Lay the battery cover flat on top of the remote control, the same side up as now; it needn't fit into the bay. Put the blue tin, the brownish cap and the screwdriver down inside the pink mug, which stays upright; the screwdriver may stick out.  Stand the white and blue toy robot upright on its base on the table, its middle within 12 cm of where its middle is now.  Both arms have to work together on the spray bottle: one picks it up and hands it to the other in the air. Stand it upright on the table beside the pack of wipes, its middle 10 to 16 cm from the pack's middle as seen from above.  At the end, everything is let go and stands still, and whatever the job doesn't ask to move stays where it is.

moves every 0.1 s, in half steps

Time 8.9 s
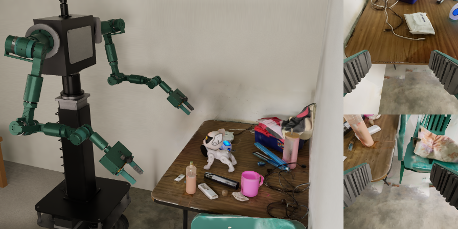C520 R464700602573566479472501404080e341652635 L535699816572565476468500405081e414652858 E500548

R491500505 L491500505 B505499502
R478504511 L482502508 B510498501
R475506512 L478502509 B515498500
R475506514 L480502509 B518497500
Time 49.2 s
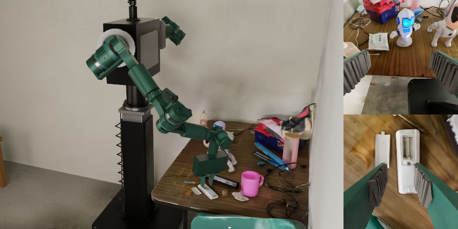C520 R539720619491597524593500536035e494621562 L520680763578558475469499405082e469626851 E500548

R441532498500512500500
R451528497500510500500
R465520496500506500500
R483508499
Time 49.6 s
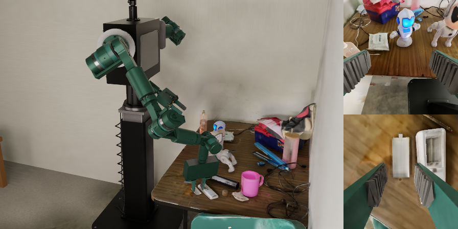C520 R531725618493597525595500531036e488624558 L520680763578558475469499405082e469626851 E500548

R496502499
hold
hold
R500504500
R501506497500498500500
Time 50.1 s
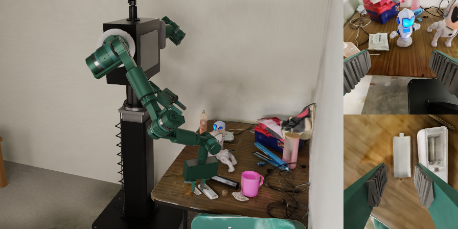C520 R530726618493597524595500530036e488624558 L520680763578558475469499405082e469626851 E500548

R501508497
R501508497500496500500
R499506498
R500506500
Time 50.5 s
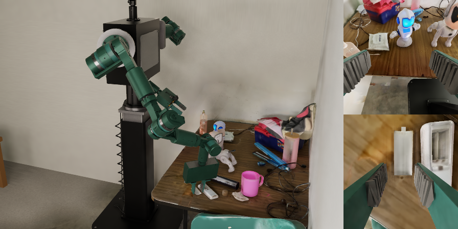C520 R531727617492597524595500532036e488624558 L520680763578558475469499405082e469626851 E500548

R500508500
R500508500
R500508500
R501506502
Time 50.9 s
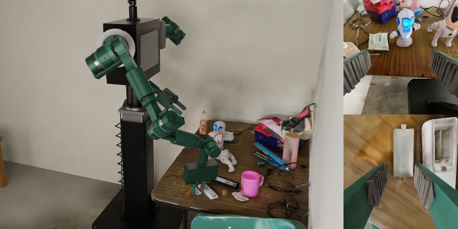C520 R531729617492597524595500532036e488625559 L520680763578558475469499405082e469626851 E500548

R500506500
R500506500
R500504500
R501504502
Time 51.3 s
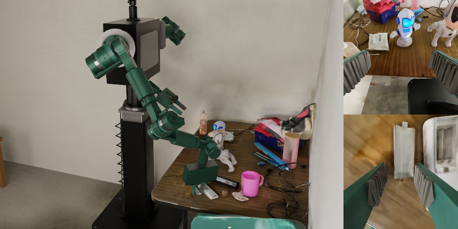C520 R531730617492597524595500532036e487626560 L520680763578558475469499405082e469626851 E500548

R500504500
R500504500
hold
R500504500
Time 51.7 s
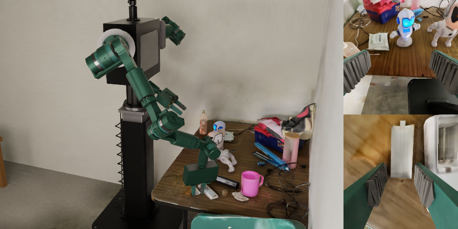C520 R531731617492597524595500532036e487626560 L520680763578558475469499405082e469626851 E500548

R500504500
R500504500
R500500500
R500500500
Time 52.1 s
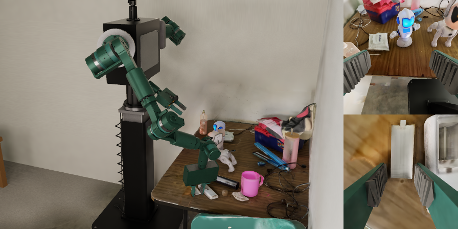C520 R531731617492597524595500532036e487626561 L520680763578558475469499405082e469626851 E500548

R500500500
R499496498
R499496498
hold
hold
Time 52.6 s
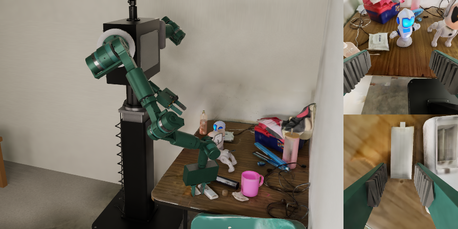C520 R531730617492597524595499533036e487626560 L520680763578558475469499405082e469626851 E500548

hold
R500500500500500500478
R500500500500500500478
R500500500500500500486
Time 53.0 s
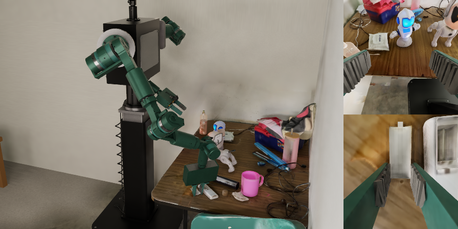C520 R531730617492597524595499533026e487626560 L520680763578558475469499405082e469626851 E500548

R500500500500500500489
R500500500500500500489
R500500500500500500489
R500490500 L498502488504508494460
R500478500 L497504478509516489460
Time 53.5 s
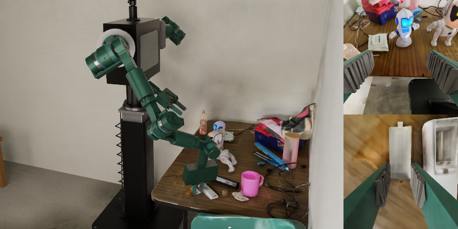C520 R530729618492597525595499532026e487626559 L520680762578556473466502406067e470627850 E500548

R501466504 L495508459515530481464
R500456506503500501490 L495512445519540475476
R496460520507502502490 L494512435522548470487
R493468532509504501490 L494514428524552469495
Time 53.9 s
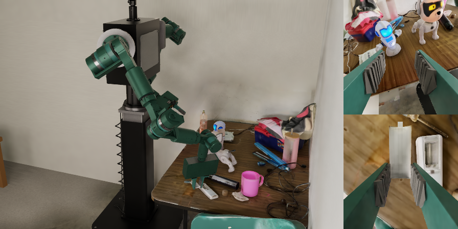C520 R530722620492596527595499532026e487624557 L518683750577547456441524423040e477631848 E500548

R490478547513506502490 L493514427525554467500
R485486559518508503490 L493514427525554467500
R485490566518508505490 L493516427525552467500
R486492568518508505490 L491516427525552467500
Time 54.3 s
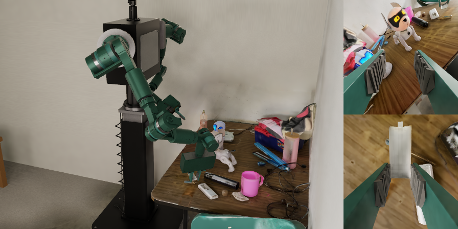C520 R527719632491592539596498527026e485627558 L516686734566540436426553458038e488636846 E500548

R484492568520508504490 L491514427525554467500
R482492569520508504490 L491514427525554467500
R484492568520508504490 L493516427525552467500
R486490568520508504490 L493516427526552469500
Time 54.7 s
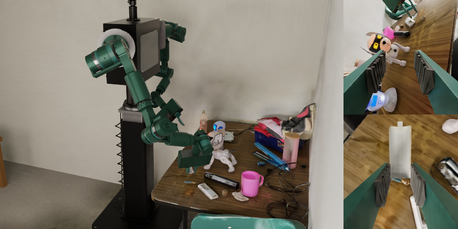C520 R524717645491586551598497521026e482631562 L514689721549539422432574495038e498640843 E500548

R484490568518508505490 L494518428526552469500
R484492568518508505490 L494518430524552469500
R486492568520508504490 L498522434524552469500
R484492568520508504490 L501526437524552469500
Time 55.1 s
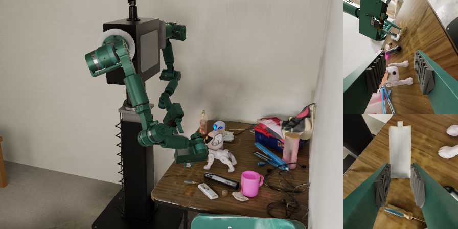C520 R521715661492576564599498514026e477637568 L513695705523548415462585537038e513643835 E500548

R483490566518508505490 L506534441524550471500
R485490566518508505490 L512538446522548472500
R489492556516508503490 L514536445516534478500e583500425
R487494546514506504490 L513536443510522486500
